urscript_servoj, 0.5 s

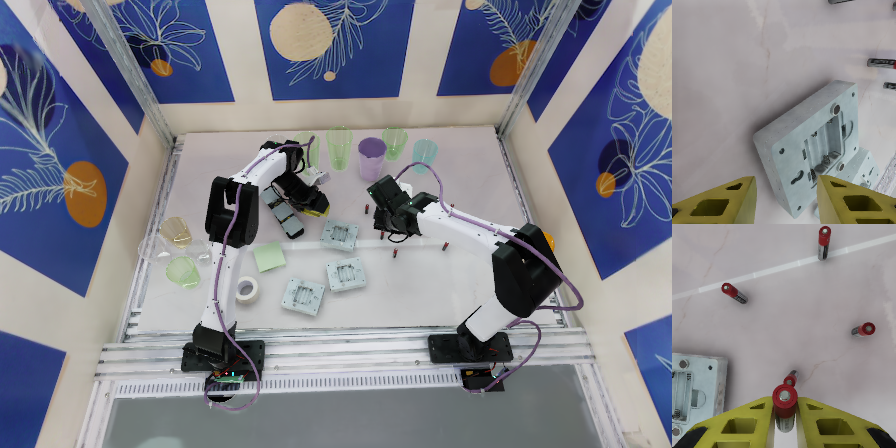R joints 37 89 61 -35 16 48, 321 -124 112, 50 3 -86, -20 -97 -15, 9. L joints -18 137 113 -70 41 14, 385 58 58, -27 -60 -76, -40 -64 65, 29. Camera -203 24 971, 52 -1 -86, -3 -100 -1
servoj([0.6462, 1.5584, 1.0591, -0.6120, 0.2878, 0.8331]) # right
rq_move(230) # right
servoj([-0.3225, 2.3972, 1.9668, -1.2216, 0.7199, 0.2501]) # left
rq_move(175) # left

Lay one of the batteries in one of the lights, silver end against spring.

servoj([0.6295, 1.8068, 1.3817, -0.8351, -0.0327, 0.8593]) # right
rq_move(255) # right
rq_move(172) # left
